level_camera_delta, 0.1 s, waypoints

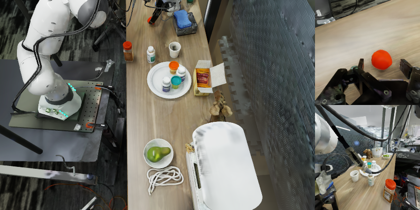R -31 887 992, -43 89 13, 30 1 95, 71. Camera 931, 0 89 45, 100 0 0

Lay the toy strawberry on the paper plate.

R494517505501501497499
